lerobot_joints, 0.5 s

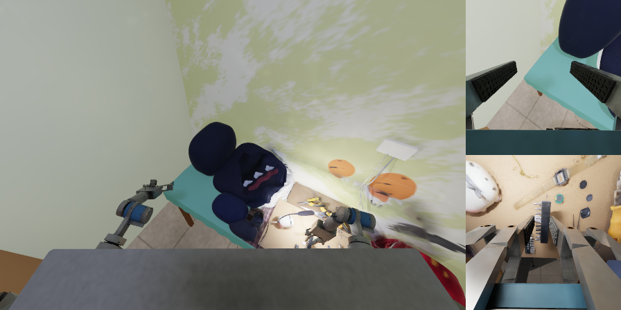R joints 98 -85 -71 -75 2 84 12, 301 -415 60, 0 0 -100, -52 -86 0, 29. L joints -79 -90 103 -102 17 45 -19, 570 403 223, 75 1 -67, 2 -100 0, 93. Torso joints 248. Base. Camera 51 -1 1011, 69 0 -73, 0 -100 -1
{"right_j1.pos": 98.4, "right_j2.pos": -85.4, "right_j3.pos": -71.2, "right_j4.pos": -75.0, "right_j5.pos": 1.8, "right_j6.pos": 84.4, "right_j7.pos": 11.5, "right_grip.pos": 31, "left_j1.pos": -79.4, "left_j2.pos": -90.3, "left_j3.pos": 102.6, "left_j4.pos": -101.9, "left_j5.pos": 16.7, "left_j6.pos": 45.0, "left_j7.pos": -18.7, "left_grip.pos": 99, "t1.pos": 248.0, "forward.pos": 0.0, "left.pos": 0.0, "turn_left.pos": 0.0}

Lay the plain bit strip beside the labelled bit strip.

{"right_j1.pos": 98.4, "right_j2.pos": -87.1, "right_j3.pos": -90.2, "right_j4.pos": -71.6, "right_j5.pos": 3.3, "right_j6.pos": 80.2, "right_j7.pos": 29.2, "right_grip.pos": 12, "left_j1.pos": -79.4, "left_j2.pos": -90.3, "left_j3.pos": 102.6, "left_j4.pos": -101.9, "left_j5.pos": 16.7, "left_j6.pos": 45.0, "left_j7.pos": -18.7, "left_grip.pos": 99, "t1.pos": 248.0, "forward.pos": -0.1, "left.pos": 0.0, "turn_left.pos": 0.0}
